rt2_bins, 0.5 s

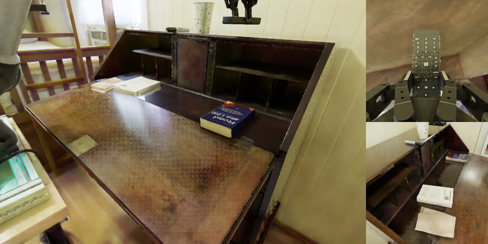R 758 -302 319, 37 -7 -92, -19 -98 0, 43. Camera 70 -665 294, 65 59 -47, 68 -73 2

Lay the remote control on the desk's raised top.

0 149 129 119 129 128 124 246
